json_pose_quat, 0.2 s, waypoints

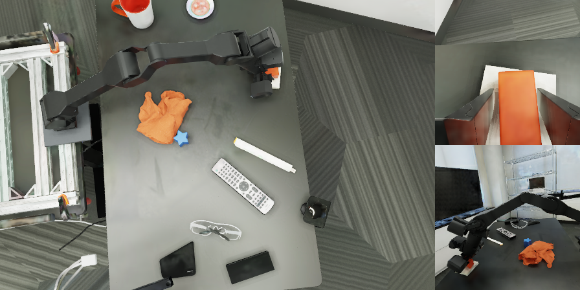R 631 50 30, 57 -6 -82, -11 -99 0, 39. Camera 409 -340 1125, 3 17 -98, 99 -15 0
{"arm": {"position": [0.631, 0.050, 0.030], "rotation": [0.015, 0.953, -0.052, 0.299], "gripper": 0.039}}

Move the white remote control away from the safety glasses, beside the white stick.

{"arm": {"rotation": [0.014, 0.953, -0.052, 0.299], "gripper": 0.040}}
